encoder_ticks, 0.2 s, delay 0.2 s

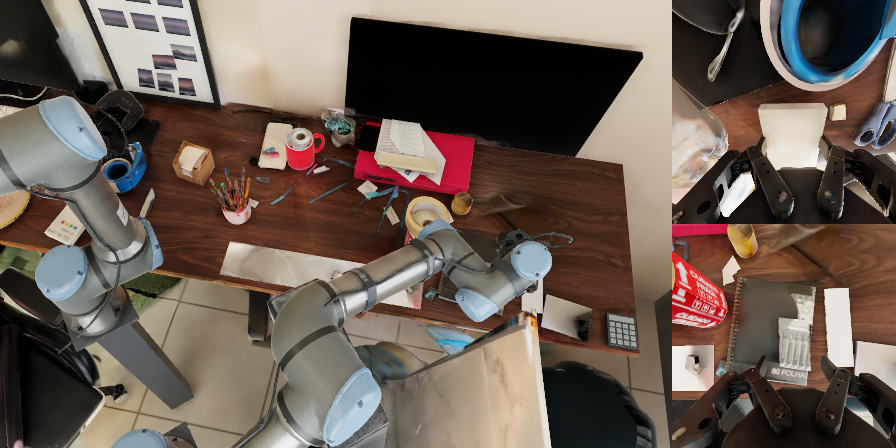R joints -87 -145 -53 -60 101 -43, 876 -259 66, 19 19 -96, 72 -69 1, 82. L joints -2 -88 -141 -49 104 54, 74 521 35, -24 -15 -96, 54 -84 0, 75. Camera 235 -535 1326, 27 43 -86, 86 -52 0
1058,399,1442,1367,3196,1561,82,2029,1042,439,1488,3228,2667,75

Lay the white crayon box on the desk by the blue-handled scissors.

1057,372,1449,1385,3200,1547,82,2030,1005,424,1540,3229,2668,40
